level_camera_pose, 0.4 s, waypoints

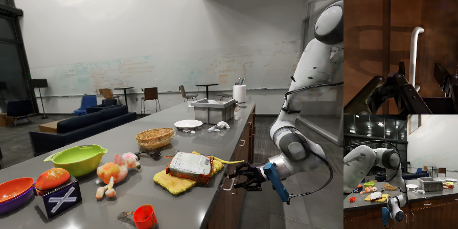R 248 467 684, -85 46 26, -42 -88 21, 43. Camera 377, -1 21 98, 100 6 0
R562617421415546526458412521043

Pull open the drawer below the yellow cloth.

R560620423416547528459412523030
